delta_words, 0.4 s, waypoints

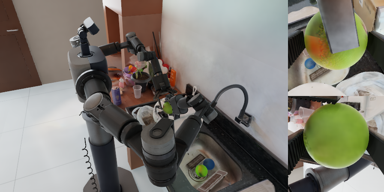R 135 634 810, -18 68 71, 34 72 -60, 67. L 137 632 813, 25 58 -77, -96 24 -13, 72. Camera 902, 0 56 83, 100 0 0

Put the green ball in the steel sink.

R right 1 tipaway 0 close 6 L left 4 up 13 away 16 tipaway 0 open 2
